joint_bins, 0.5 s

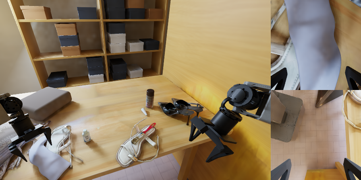R joints -88 -68 87 119 -31 -31 73, 445 -162 139, -13 45 -89, 96 28 0, 80. L joints 85 76 -95 -89 22 -27 91, 507 452 45, -25 -33 -91, -79 62 -1, 89. Torso joints -491. Base. Camera 148 58 530, 87 0 -49, 0 -100 0

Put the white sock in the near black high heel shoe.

128 128 128 128 128 128 128 226 115 127 141 130 126 125 127 237 128 128 128 128
